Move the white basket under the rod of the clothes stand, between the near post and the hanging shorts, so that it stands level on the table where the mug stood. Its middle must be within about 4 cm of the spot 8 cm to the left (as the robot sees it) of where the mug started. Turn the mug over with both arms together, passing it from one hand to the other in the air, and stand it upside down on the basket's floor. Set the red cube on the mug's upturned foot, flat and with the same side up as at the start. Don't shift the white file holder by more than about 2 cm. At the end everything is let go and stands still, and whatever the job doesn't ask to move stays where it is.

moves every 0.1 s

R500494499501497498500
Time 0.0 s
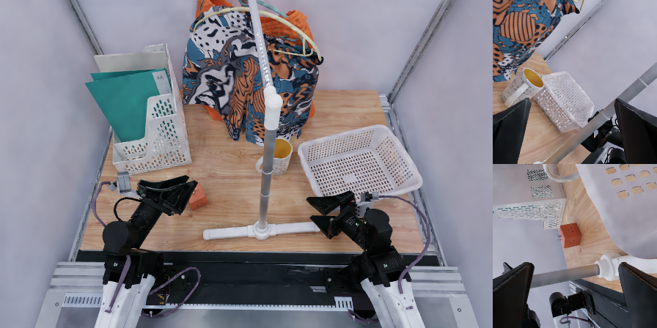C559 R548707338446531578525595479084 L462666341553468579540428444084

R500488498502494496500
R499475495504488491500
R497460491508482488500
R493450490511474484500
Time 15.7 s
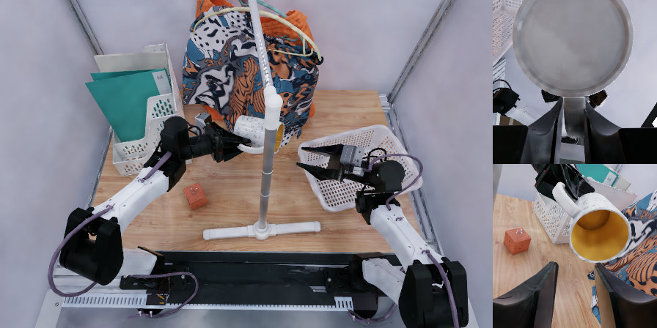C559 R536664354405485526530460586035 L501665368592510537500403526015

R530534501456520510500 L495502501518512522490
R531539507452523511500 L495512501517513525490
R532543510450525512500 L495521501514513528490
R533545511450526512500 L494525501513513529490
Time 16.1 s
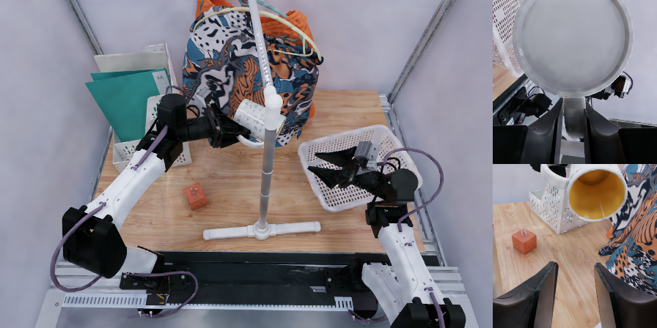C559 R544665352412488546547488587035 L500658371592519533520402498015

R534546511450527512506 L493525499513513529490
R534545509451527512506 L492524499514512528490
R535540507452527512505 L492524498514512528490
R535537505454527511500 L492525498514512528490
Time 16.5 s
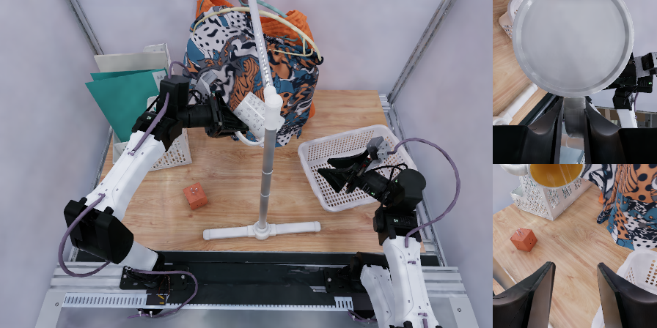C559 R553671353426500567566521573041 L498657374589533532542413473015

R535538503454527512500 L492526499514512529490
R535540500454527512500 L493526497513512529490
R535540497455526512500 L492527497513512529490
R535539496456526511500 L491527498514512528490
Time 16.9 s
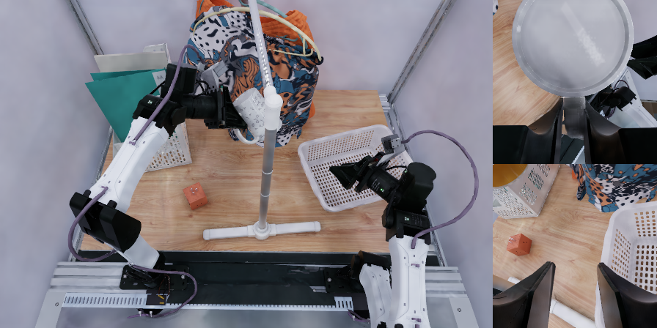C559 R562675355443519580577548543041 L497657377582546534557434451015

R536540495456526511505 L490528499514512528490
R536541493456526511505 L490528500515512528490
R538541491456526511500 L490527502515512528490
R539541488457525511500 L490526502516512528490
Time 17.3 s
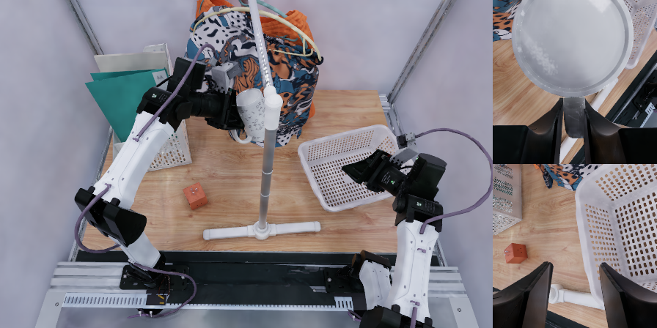C559 R573681356460543581577563505046 L495659379573557538564462433015

R540541486458525511500 L490524503515511527490
R540540484459524511500 L490524504515510527490
R539539482460524511500 L491522503511508523490
R540537482460524511500 L492521503508507520490
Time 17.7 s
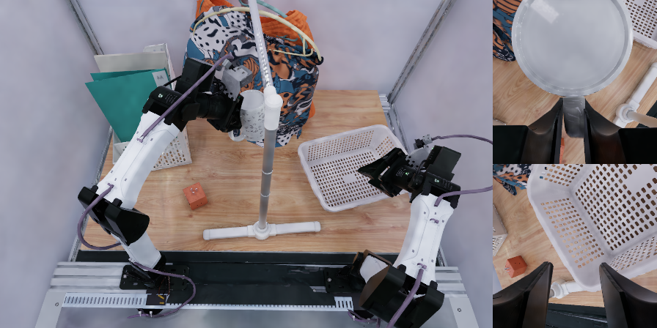C559 R585688356471564572569566470046 L494661380565563543563488423015

R539536481460524511500 L493520501503505514490
R539533480460523511500 L495519499499503510490
R538533479461523511500 L496519497496501507490
R537533477460523511500 L499517496495501504490
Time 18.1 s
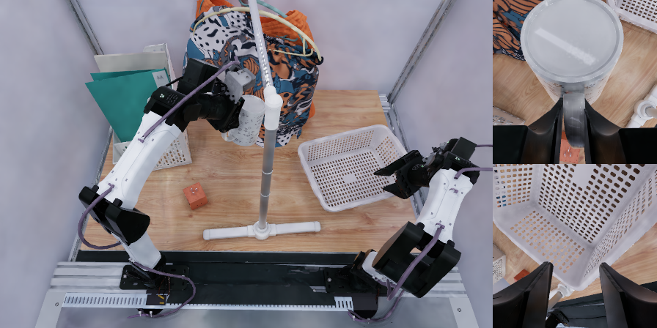C559 R601696355479584551551554432046 L492661382560565546561500421015

R532530476463522510500 L500517495494501503490
R528526476465520510500 L500517495493501503490
R520521477471517508500 L501517495493501503490
R514518477474514508500 L500516495494501503490
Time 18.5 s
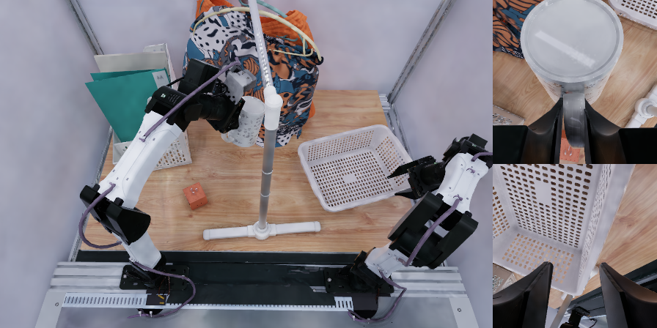C559 R611702354482592534535538415046 L492662382559567545561500421015

R504513478480509506500 L500512495495501502490
R498509480485506505500 L500507496497500501490
R494507482489503505500 L500503497
R493506483490502505500 L500502498
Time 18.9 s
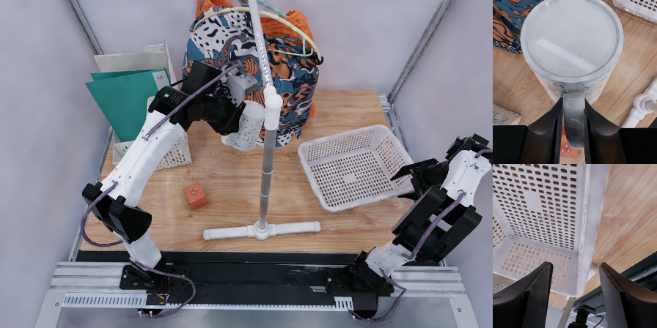C559 R614704353483595527529531410046 L492665381558570543561498421015

R493505484491502505500
R494505485491502505500
R494505487492502504500
R495504490494501503500
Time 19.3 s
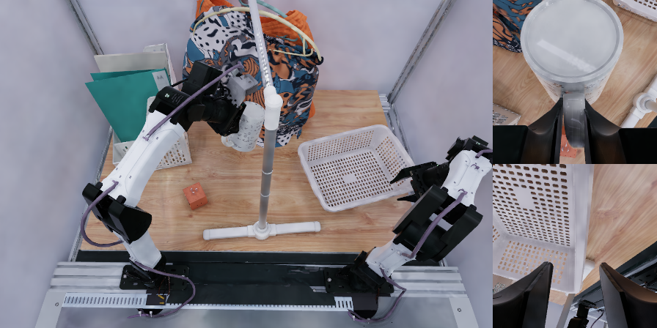C559 R613705351481596522527527408046 L492666381558570542561498420015

R496503494497501502500
R498502496
R499502498
R499502499
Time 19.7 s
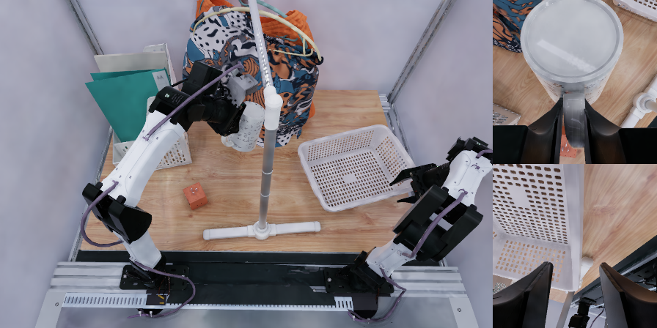C559 R613705349480596520526525407046 L492666381558570542561498420015

R498502500
R498502500
R498501500
hold
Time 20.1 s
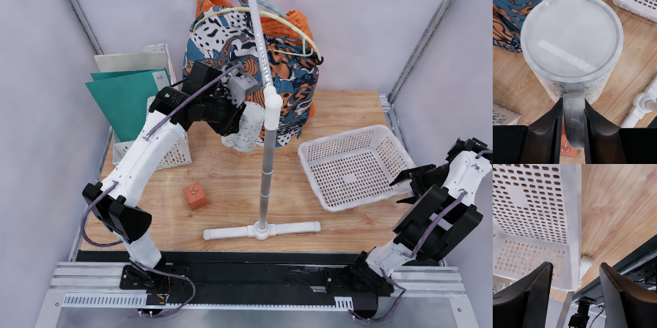C559 R613705349479596519526525407046 L492666381558570542561498421015

hold
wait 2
R499505503 L500498500502501497490
R499512504 L500498500503501495490
R498521506500499500500 L501496500506501491490
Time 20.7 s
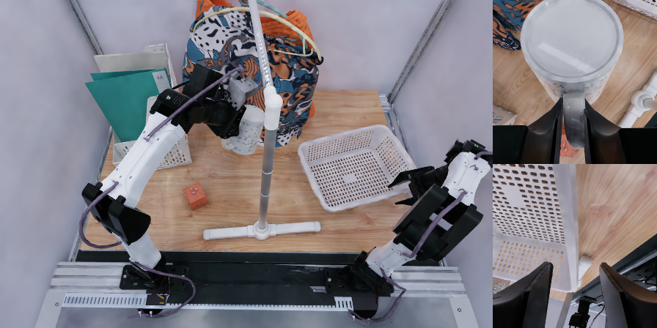C559 R612707348478596518525524406046 L492669379558571540560496420015

R500528509 L502488502510501488490
R501530511 L502481506514501484490
R501531513502498499500 L503476510517501482490
R502526513502498498500 L504475512518501480490
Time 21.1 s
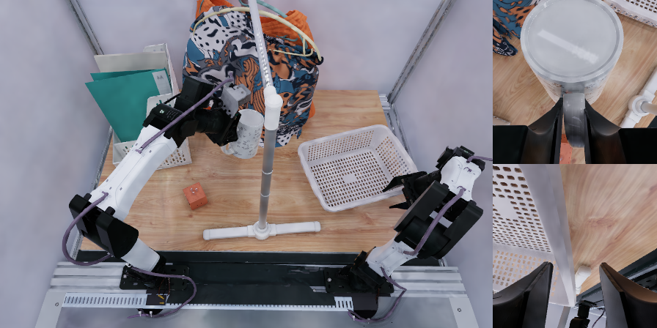C559 R611715349477596517525523406046 L491670377564564542559494420015

R503522513503498498500 L506476513518501480490
R503517511502498498500 L507476513516501482490
R502514509 L507475513515501484490
R501510508501499499460 L506474513513501488490
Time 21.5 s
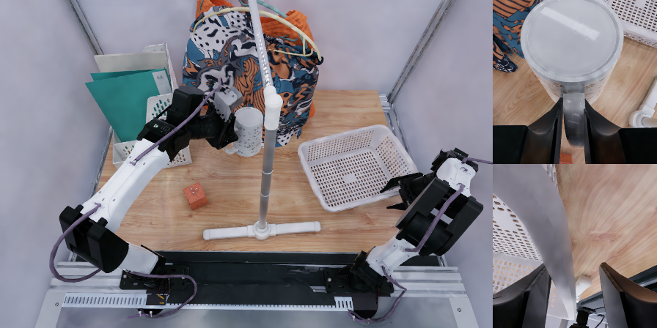C559 R612721351478596518526524407040 L492670378572551547558493419015

R500506506501499499460 L505476512511501491490
R500504505501499499466 L503478510509500493490
R500504502500499499490 L502481509508500495490
R501504500499499499490 L501483508507499496490
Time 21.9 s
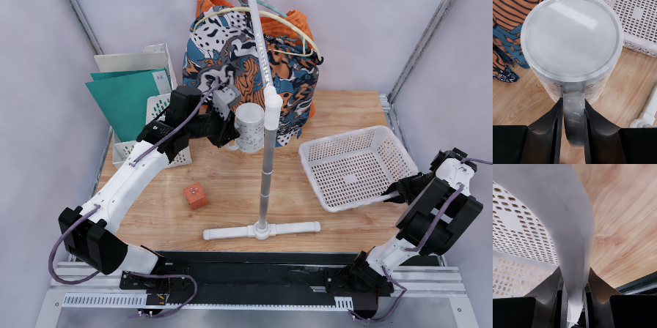C559 R611721352478595521526526407011 L493668379575546549557494418015

R501504500498499499490 L500485507506499497490
R501497500 L500488505505500497490
R500489502 L500492503504500498490
R497476503 L500495502
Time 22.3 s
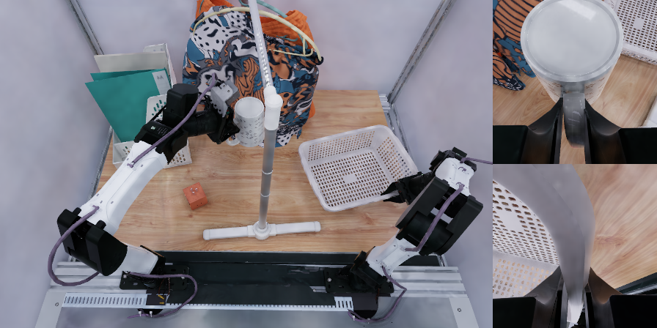C559 R611721353478595521526527407011 L493664381576541551557496418015

R494464505
R475464506500501499490 L501503500
R457468504 L500504499
R438474505501504501490 L500504499
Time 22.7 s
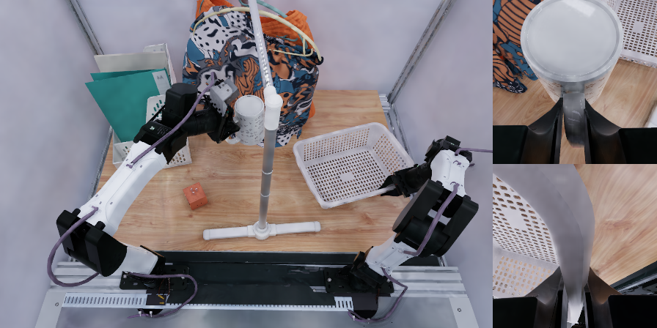C559 R605714355481597517529523407010 L493663381576540552557497418015

R429479505502505502490 L500504499
R429485505502508503491 L500504499
R433488507502509503492 L500504499
R439489511504511502492 L500503499
